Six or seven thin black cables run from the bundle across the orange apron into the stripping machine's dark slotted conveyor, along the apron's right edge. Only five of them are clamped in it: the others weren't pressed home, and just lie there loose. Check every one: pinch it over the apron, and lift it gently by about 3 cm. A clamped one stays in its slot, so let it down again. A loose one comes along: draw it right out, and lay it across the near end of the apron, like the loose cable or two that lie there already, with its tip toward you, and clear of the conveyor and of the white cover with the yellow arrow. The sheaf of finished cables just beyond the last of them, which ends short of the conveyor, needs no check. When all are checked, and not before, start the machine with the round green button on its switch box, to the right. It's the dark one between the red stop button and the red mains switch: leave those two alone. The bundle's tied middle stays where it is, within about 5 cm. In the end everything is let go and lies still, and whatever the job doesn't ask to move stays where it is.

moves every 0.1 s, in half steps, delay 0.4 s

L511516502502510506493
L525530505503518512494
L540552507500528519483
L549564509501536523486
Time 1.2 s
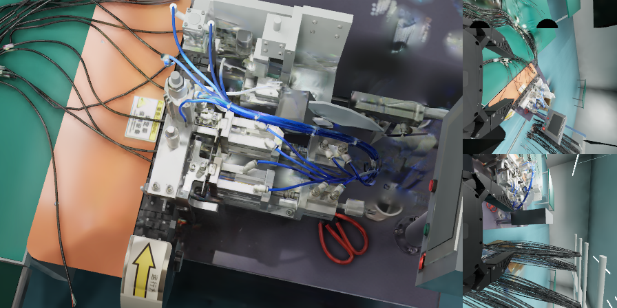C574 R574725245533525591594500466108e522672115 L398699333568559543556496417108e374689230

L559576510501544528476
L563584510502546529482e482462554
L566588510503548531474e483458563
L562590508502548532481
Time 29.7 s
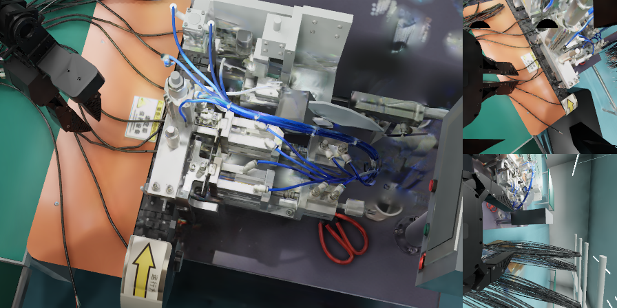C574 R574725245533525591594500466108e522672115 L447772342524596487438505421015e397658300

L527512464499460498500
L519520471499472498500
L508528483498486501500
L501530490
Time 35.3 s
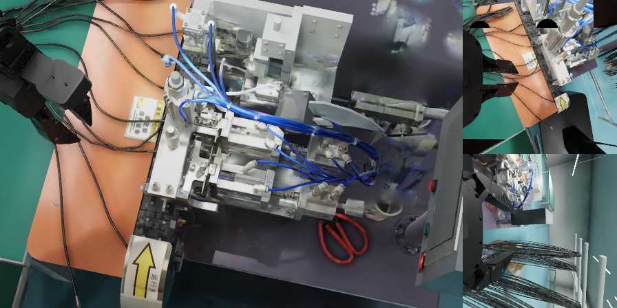C574 R574725245533525591594500466108e522672115 L445767338526596489444506418023e388656293

L507512496500500500495
L512522492500500500495
L515532490499500503490
L515536490499500503491
L507532493500500500493
L498528497
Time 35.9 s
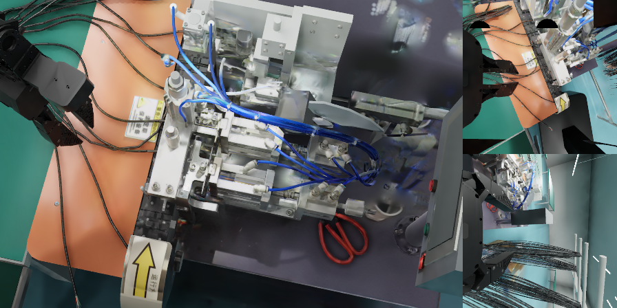C574 R574725245533525591594500466108e522672115 L446768337526596489444506418022e389656294

L497524499
L500520500
L497514499
L497510499
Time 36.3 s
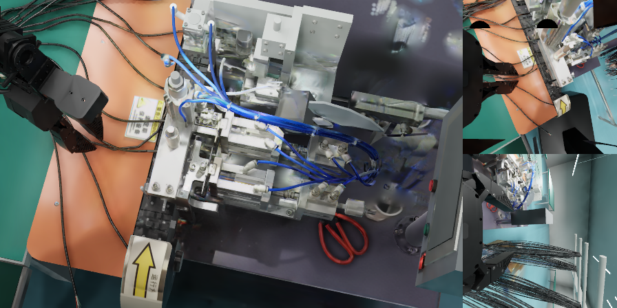C574 R574725245533525591594500466108e522672115 L448774336526596489444505418012e392658296

L498504501500500500495
L500502500500500500495
L500502500500500500495
L500500500500500500495
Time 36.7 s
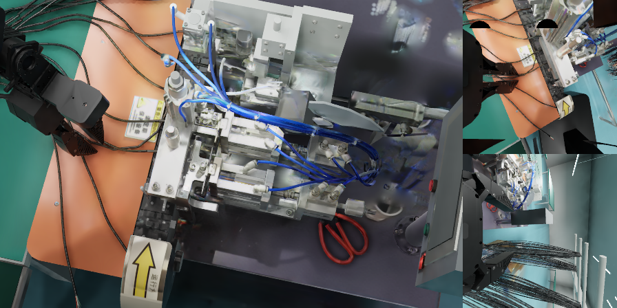C574 R574725245533525591594500466108e522672115 L448778336526596489444505418012e394659297

hold
hold
hold
hold
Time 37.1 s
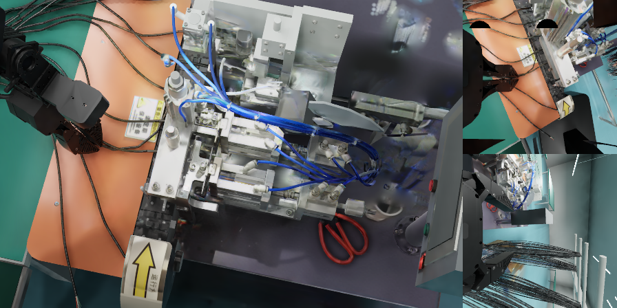C574 R574725245533525591594500466108e522672115 L448778336526596488444505418004e394659298

L498492501500500500505
L497484499499500498500
L498472501497500495500
L497464502497500495500
L497466507498500494500
L496470505498500494500
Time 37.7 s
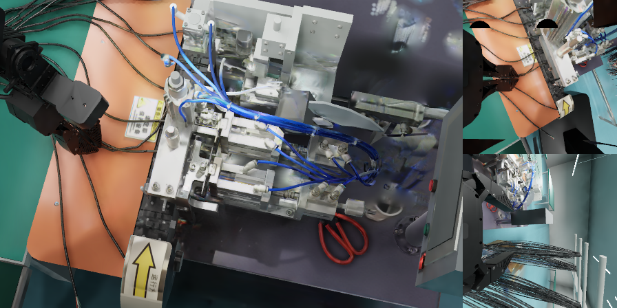C574 R574725245533525591594500466108e522672115 L448778335526596488444505418003e393659297

L499482506
L502490506
L503494505
L503494505
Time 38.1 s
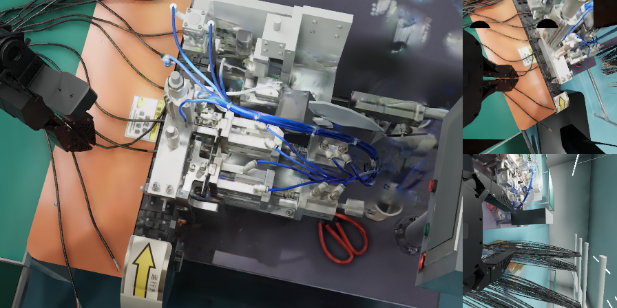C574 R574725245533525591594500466108e522672115 L446772335529595485443504418003e391658295

L503494505
L503496505
L502496503
hold
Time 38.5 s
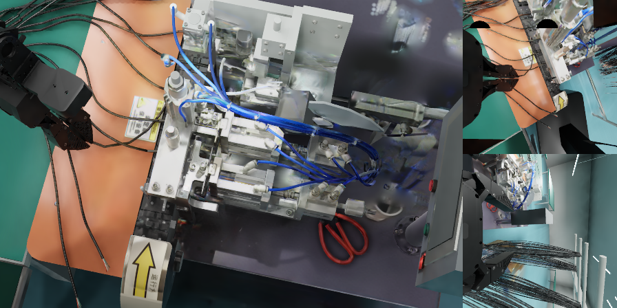C574 R574725245533525591594500466108e522672115 L446771335529594485444504418003e390658295

hold
hold
hold
L487498494500514500500
L474494488503526501500
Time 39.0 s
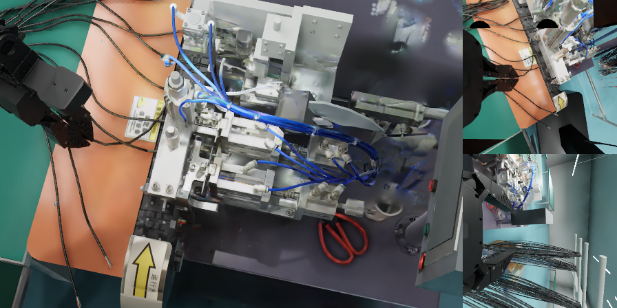C574 R574725245533525591594500466108e522672115 L446770336530594485444505417003e390657295

L464496488502530503500
L460496485501532502500
L461498487501534502500
L463498486500534504500
L468500487500534504500
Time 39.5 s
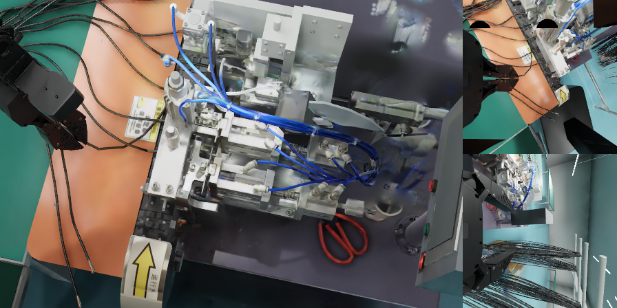C574 R574725245533525591594500466108e522672115 L443769334528594482434506426003e390657295

L473500491501534502500
L479502492501534502500
L482502495502534503500
L486500497504536502500
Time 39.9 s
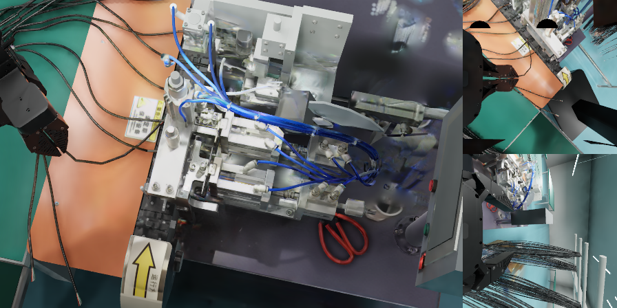C574 R574725245533525591594500466108e522672115 L437768331522595477417506445003e392657296

L488500496503536501500
L490500495501530502500
L492500495501528502500
L496500498500516500500
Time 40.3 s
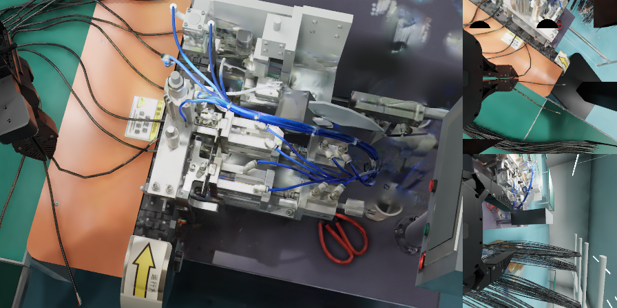C574 R574725245533525591594500466108e522672115 L433767329514596474405505469003e396657300

hold
hold
hold
hold
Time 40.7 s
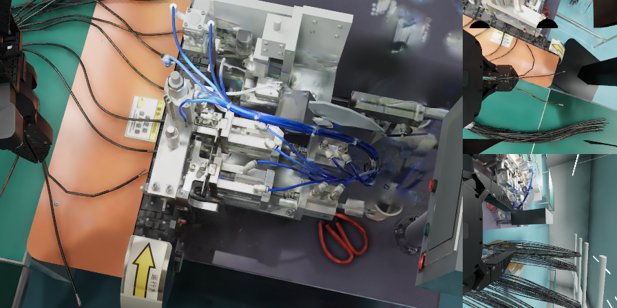C574 R574725245533525591594500466108e522672115 L431767329508596473401505490003e400657302

hold
hold
hold
L488500503500514500500
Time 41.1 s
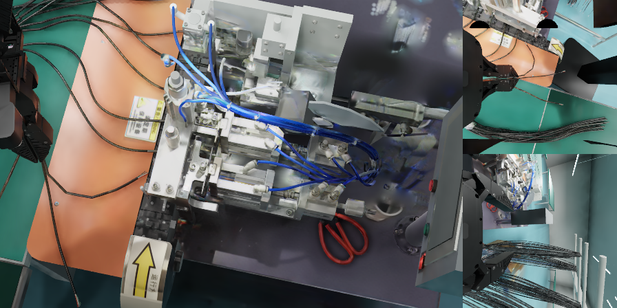C574 R574725245533525591594500466108e522672115 L431767329508596473401505490003e401657303

L475500506500528500500
L467500512501538502500
L463498512501542502500
L493504507502520499500
L524508501
L536514493503486501500
L547518491503474501500
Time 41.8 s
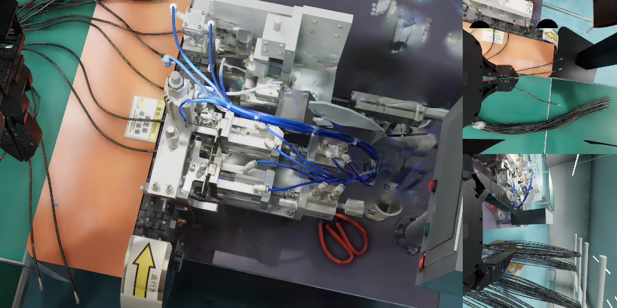C574 R574725245533525591594500466108e522672115 L425767329501596471401505513003e405658305

L535530492503472501500
L529538493503476501500
L522538493501482502500
L517536496501486502500
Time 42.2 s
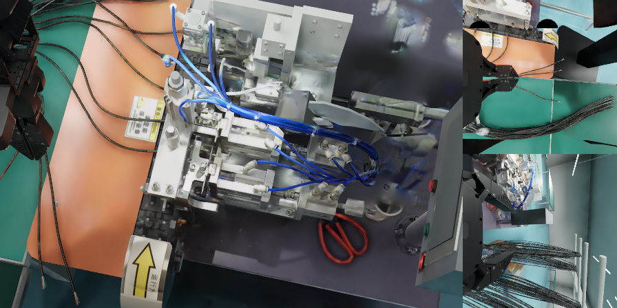C574 R574725245533525591594500466108e522672115 L430769330503596473401506511003e407659305

L508520497500492500500
L501506497
hold
hold
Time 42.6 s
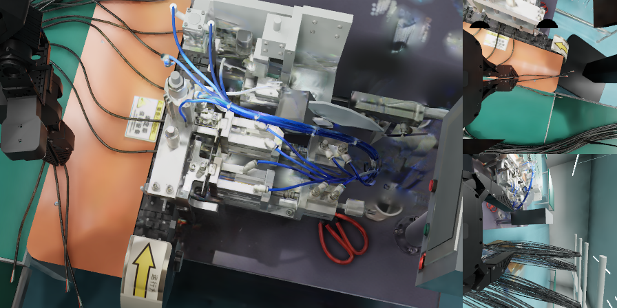C574 R574725245533525591594500466108e522672115 L437776330507597476400505494003e406661304

hold
hold
L501502497500500500514
L503502498500500500506
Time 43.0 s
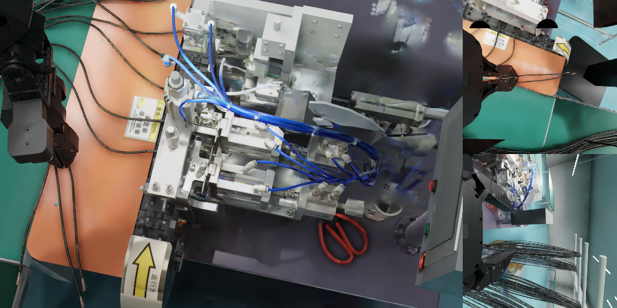C574 R574725245533525591594500466108e522672115 L437778329507597476400506492003e406662304

L503496498500500500505
L503490498
L506482501
L508480502
L509474504
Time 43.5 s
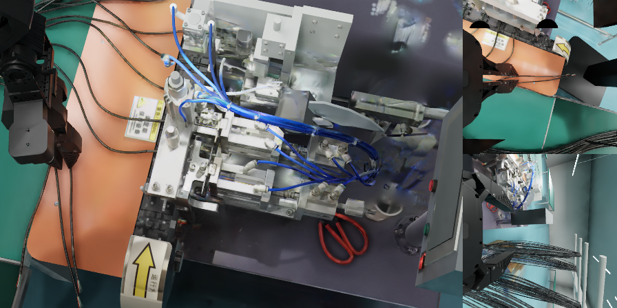C574 R574725245533525591594500466108e522672115 L438778329507597476400506492010e406662304

L509468506
L513468513500488500505
L517472515500474500505
L517478520502462499505
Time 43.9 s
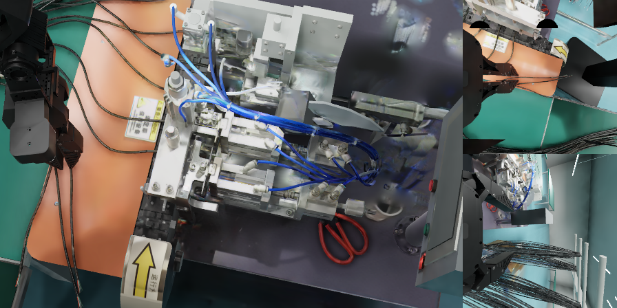C574 R574725245533525591594500466108e522672115 L439774328507597476400505492010e404660304

L520482520500454500500
L527490523500448500500
L530496524499446498500
L530498524499446498500
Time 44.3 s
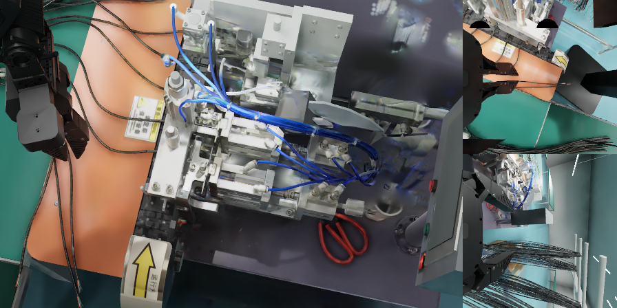C574 R574725245533525591594500466108e522672115 L442769331511597477402506479014e401658302

L529500527501446497500
L532500524501444497505
L532500524499444498505
L534498523499446498506
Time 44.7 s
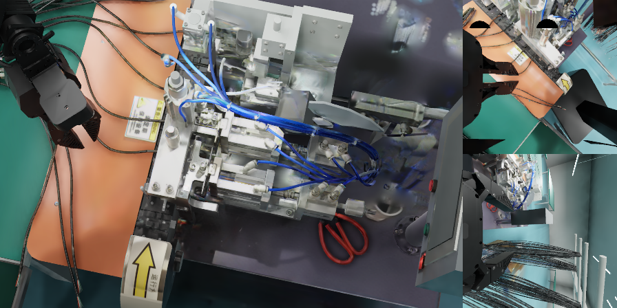C574 R574725245533525591594500466108e522672115 L447767336519596482418506443016e396657299

L531500526501446497500
L527500520501454497500
L522500517500462500500
L516500511500472500500
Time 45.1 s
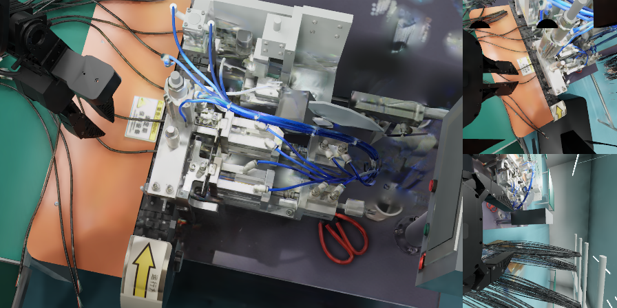C574 R574725245533525591594500466108e522672115 L454768341526596491449506414019e392657297

L514498507499482498500
L507500503500490500500
L504498502
L503498498
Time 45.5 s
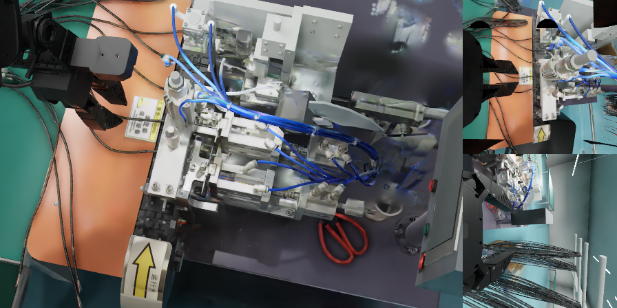C574 R574725245533525591594500466108e522672115 L458769346529596501480507402022e392657296

hold
hold
hold
hold
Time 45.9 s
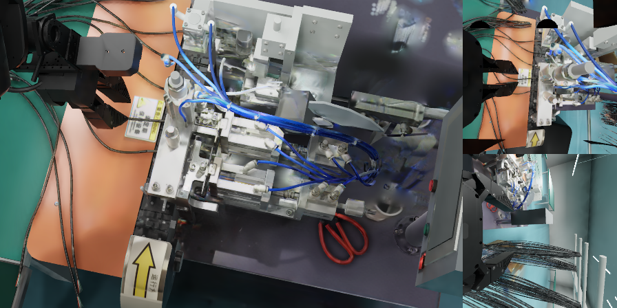C574 R574725245533525591594500466108e522672115 L459769346529596502487507401022e393657297

L507516500
L514534496499496498500
L507540493
L497536495
L496528498
L498524497
L498518497498502501495
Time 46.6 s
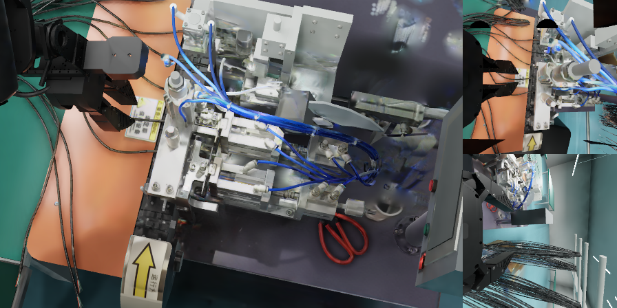C574 R574725245533525591594500466108e522672115 L462772346530595503488507401022e395658298

L498512497499502503495
L496508498499500503492
L496504498500500500492
L497504495500500500492
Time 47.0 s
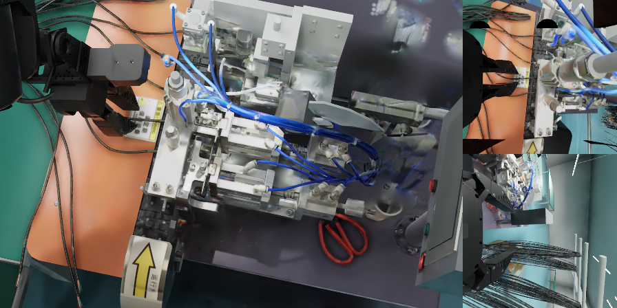C574 R574725245533525591594500466108e522672115 L462777346530595503488507401022e397660299

L495504496500500500494
L495504496498500501495
L496504498498500501495
L497502499500500500495
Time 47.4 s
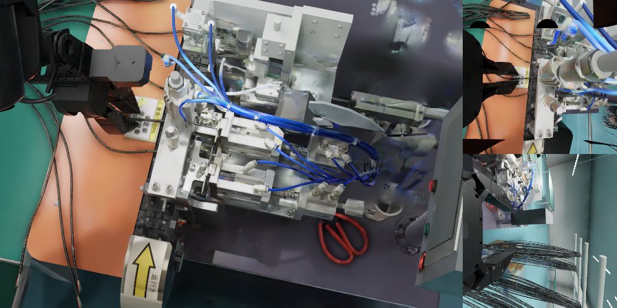C574 R574725245533525591594500466108e522672115 L462778346529596503488507401013e397660300

L497502499500500500495
hold
hold
hold
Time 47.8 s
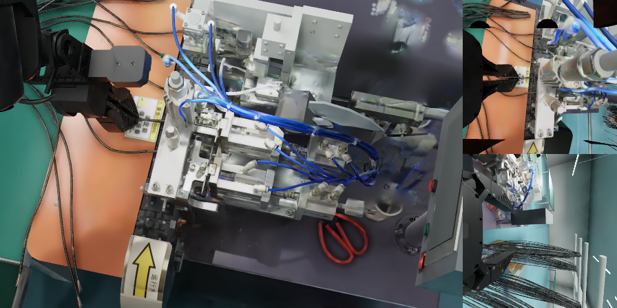C574 R574725245533525591594500466108e522672115 L462778346529596502488506401005e397660300

L499494498500500500506
L500484500
L503472505
L507464507
L509464511
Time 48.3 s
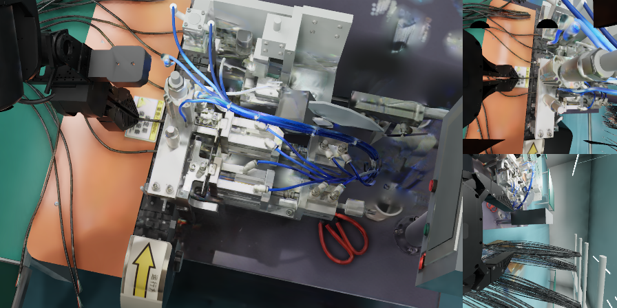C574 R574725245533525591594500466108e522672115 L462778346529596503488506401003e397660300

L509466511
L506478510
L505486511
L503492508
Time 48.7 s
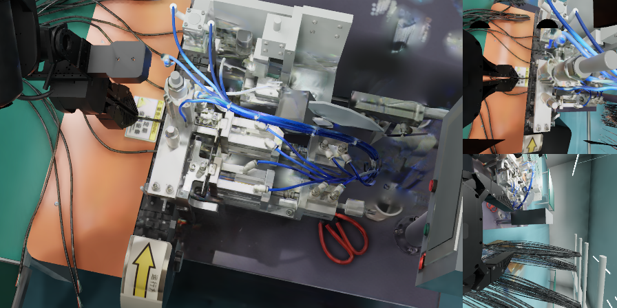C574 R574725245533525591594500466108e522672115 L462774346529596502488506401004e396659299

L503492508
L502492511
L502492511
L501494509
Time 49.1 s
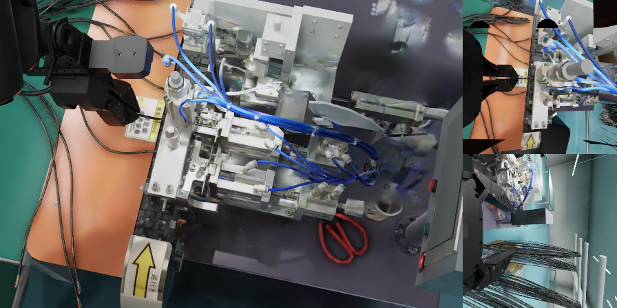C574 R574725245533525591594500466108e522672115 L463771346529596502487505401004e395658299

L499496506
L498498504
hold
hold
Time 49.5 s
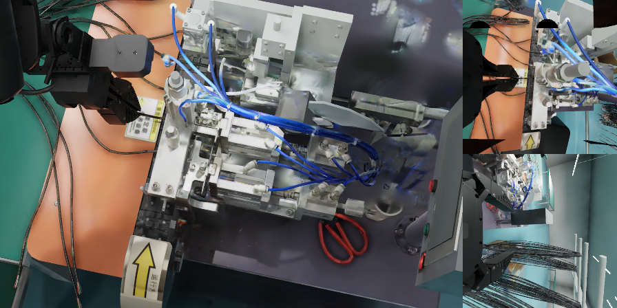C574 R574725245533525591594500466108e522672115 L463771346529596502487506401004e395658299

hold
L493516500
L487532499
L485542495
L486544493
L490530492499500503514
L494518490498500504508
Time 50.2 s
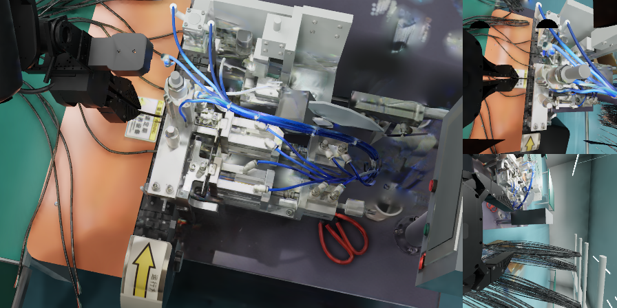C574 R574725245533525591594500466108e522672115 L463772347530595503488507401004e396658299

L500490493498502501512
L508470495497506499507
L514466517499520498507
L521474536499534498500
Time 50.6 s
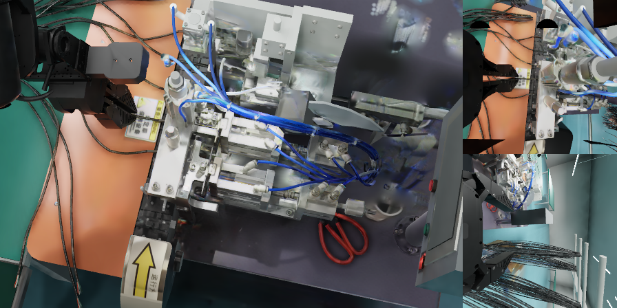C574 R574725245533525591594500466108e522672115 L461777347529596504488507401009e397660299

L520488549500540500500
L517500553500540500500
L515514552500540500505
L513522554500540500505
